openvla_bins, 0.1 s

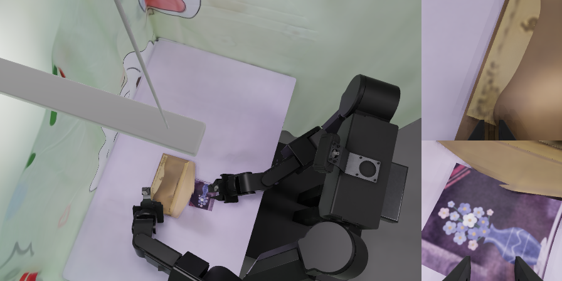R 7 192 1313, -70 27 66, -14 -96 25, 32. L -215 224 1295, -3 -32 95, 100 -2 2, 10. Camera 1334, 0 -25 -97

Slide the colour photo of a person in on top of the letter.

121 126 128 131 127 127 79 128 128 128 128 128 128 24
